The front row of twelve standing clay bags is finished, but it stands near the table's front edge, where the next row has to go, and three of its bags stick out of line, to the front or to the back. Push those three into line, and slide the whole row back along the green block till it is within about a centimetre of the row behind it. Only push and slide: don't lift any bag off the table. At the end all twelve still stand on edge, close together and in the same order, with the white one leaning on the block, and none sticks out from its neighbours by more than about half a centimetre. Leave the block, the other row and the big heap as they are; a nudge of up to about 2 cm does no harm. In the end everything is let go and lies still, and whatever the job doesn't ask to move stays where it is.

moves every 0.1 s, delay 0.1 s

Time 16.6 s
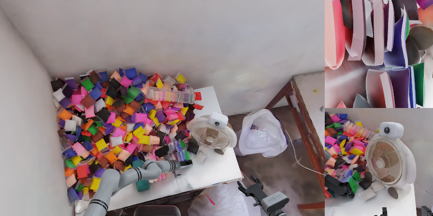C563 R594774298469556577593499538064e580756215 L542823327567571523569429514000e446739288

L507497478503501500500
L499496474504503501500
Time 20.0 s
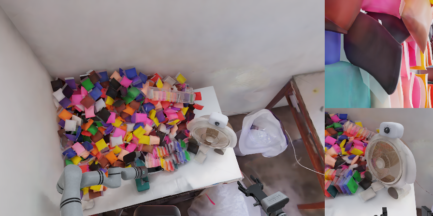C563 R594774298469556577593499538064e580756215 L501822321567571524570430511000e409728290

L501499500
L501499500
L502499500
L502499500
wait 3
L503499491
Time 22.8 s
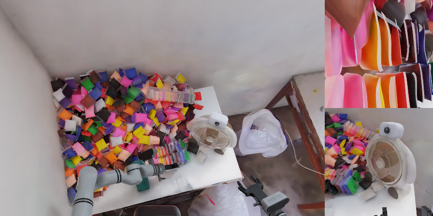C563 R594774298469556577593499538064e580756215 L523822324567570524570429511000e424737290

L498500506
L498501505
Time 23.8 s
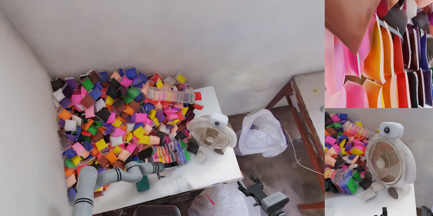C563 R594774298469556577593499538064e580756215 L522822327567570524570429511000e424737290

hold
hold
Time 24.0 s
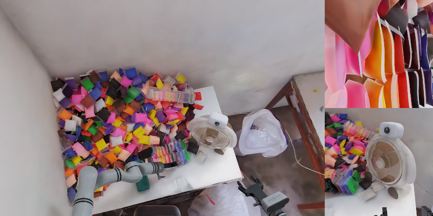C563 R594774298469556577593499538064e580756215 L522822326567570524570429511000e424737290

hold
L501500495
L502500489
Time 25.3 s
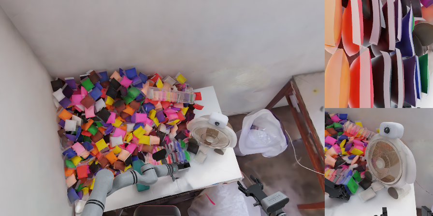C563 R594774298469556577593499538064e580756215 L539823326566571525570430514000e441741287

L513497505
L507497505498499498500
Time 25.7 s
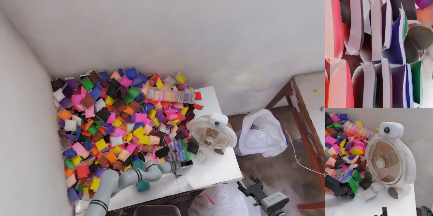C563 R594774298469556577593499538064e580756215 L542823329566571525570430514000e446741287

L501499503496499498500
L501498505497500498500
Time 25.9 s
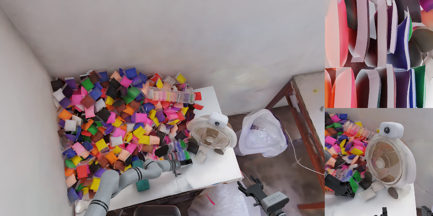C563 R594774298469556577593499538064e580756215 L542823330567571523569430516000e447741287

L500499505496499498500
L500500502497499499500
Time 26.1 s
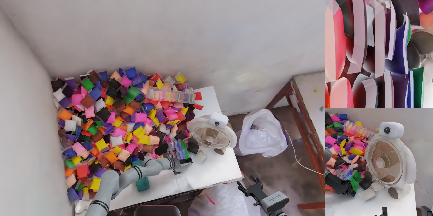C563 R594774298469556577593499538064e580756215 L542823331568570522568429517000e447741286

L500500503497499499500
L500499503
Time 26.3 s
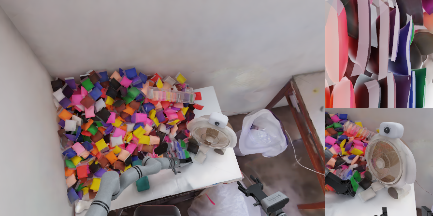C563 R594774298469556577593499538064e580756215 L542823331568571520568429519000e448742286

L501499502
L502499500
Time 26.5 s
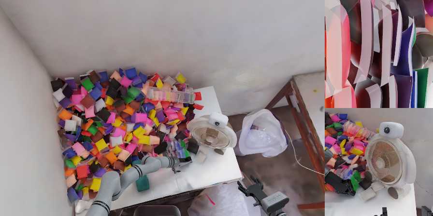C563 R594774298469556577593499538064e580756215 L542823332568571520568429520000e449742285

L502499500
L502498500
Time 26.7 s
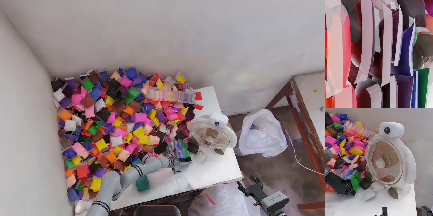C563 R594774298469556577593499538064e580756215 L542823332568571520568429520000e449742285

L502498500
L501499501
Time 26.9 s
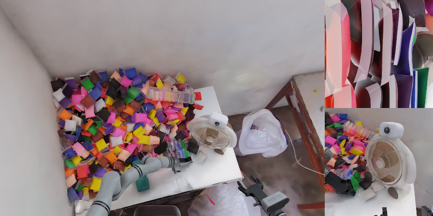C563 R594774298469556577593499538064e580756215 L542823332568571520568429520000e449742285

hold
hold
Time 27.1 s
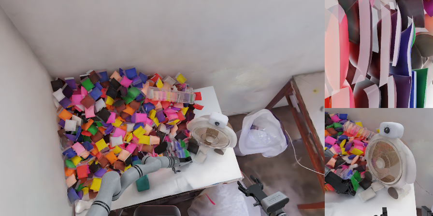C563 R594774298469556577593499538064e580756215 L542823332568570520568429520000e449742285

hold
L502498492
L504496485
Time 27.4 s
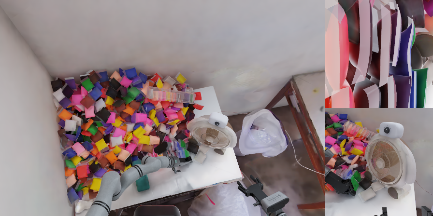C563 R594774298469556577593499538064e580756215 L542822331568570520567429521000e449742285

L503491480502501502500
L503485478503501503500
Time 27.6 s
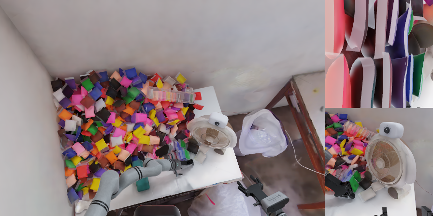C563 R594774298469556577593499538064e580756215 L544821326568571519567429522000e447740287

L491484481505504503540
L476487487505503503540
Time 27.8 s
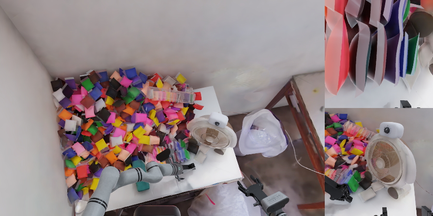C563 R594774298469556577593499538064e580756215 L544818320567572519568430522004e444735291

L470492493504501504540
L470493491503501503536
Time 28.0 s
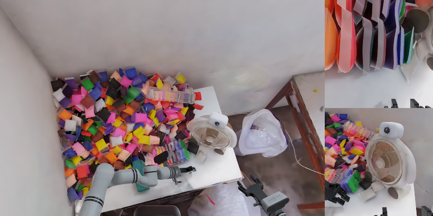C563 R594774298469556577593499538064e580756215 L540816316566573519570431520034e439732293

L469491488502500502523
L471493489501500503512
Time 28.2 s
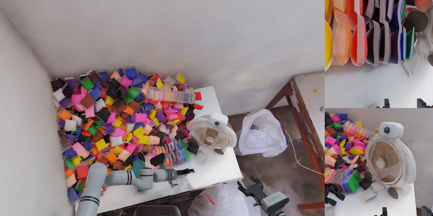C563 R594774298469556577593499538064e580756215 L534814313565573520571432518057e432733293

L471493489501500503500
L470492487501500502500
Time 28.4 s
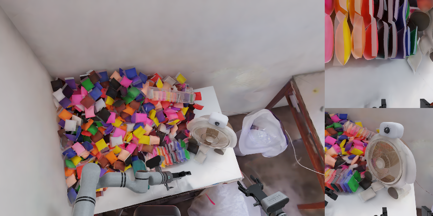C563 R594774298469556577593499538064e580756215 L529812310564575519573434517063e426733292

L471494489501500502500
L471493489501499503500
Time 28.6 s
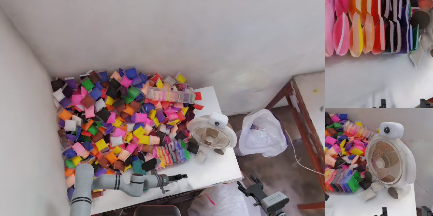C563 R594774298469556577593499538064e580756215 L523810306563575519574434517063e421733292

L471492487501499503500e475504491
L474493488e476504490
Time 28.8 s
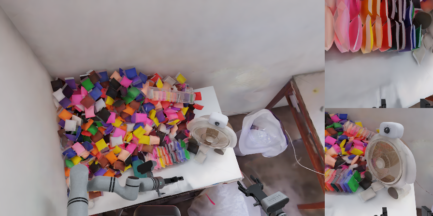C563 R594774298469556577593499538064e580756215 L518808303562576520575436516063e416733290

L483497495501499501500
L486498496501500502500
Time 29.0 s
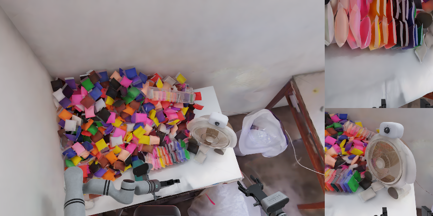C563 R594774298469556577593499538064e580756215 L514807300561577520575436516063e412734289

L485497494
L486497494
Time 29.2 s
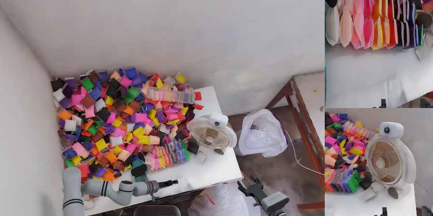C563 R594774298469556577593499538064e580756215 L511806298560577520576437516063e410733288

L488499496
L490499497
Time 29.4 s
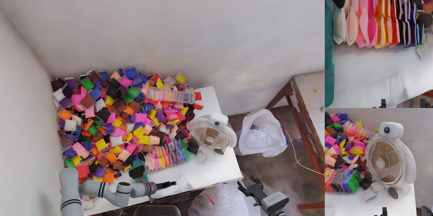C563 R594774298469556577593499538064e580756215 L509805297560577520576437516063e408733287

L491499498501500502500
L492499498
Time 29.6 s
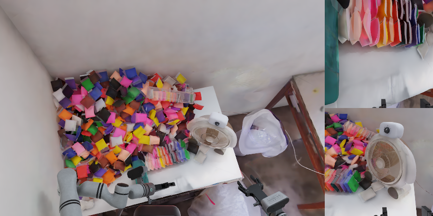C563 R594774298469556577593499538064e580756215 L507805296560578520576437516063e407733287

L493499498e494502496
L492500498
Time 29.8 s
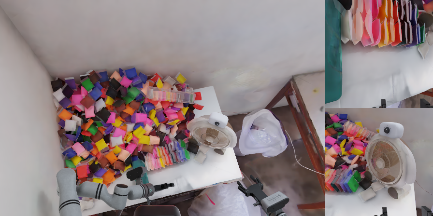C563 R594774298469556577593499538064e580756215 L506805295559578520577438515063e406733287

L493500499
L496500500
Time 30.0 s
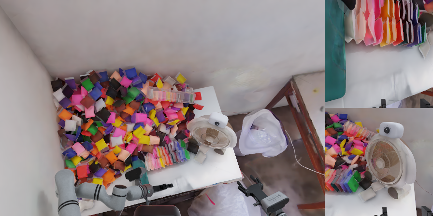C563 R594774298469556577593499538064e580756215 L505804295559578520577438515063e405733286

L498500501
hold
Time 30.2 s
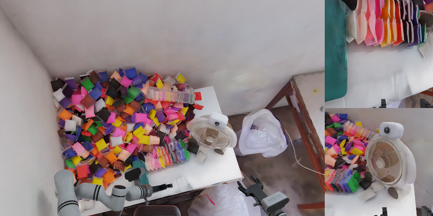C563 R594774298469556577593499538064e580756215 L505804294559578520577438515063e405733285

hold
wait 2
L504509513501500498460
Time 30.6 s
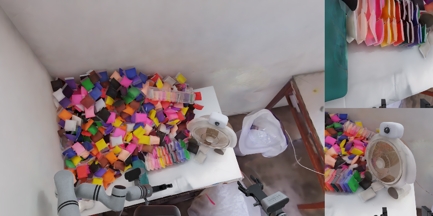C563 R594774298469556577593499538064e580756215 L505804294559578520577438515063e404733285

L509517524502500496460
L506515518501500497460
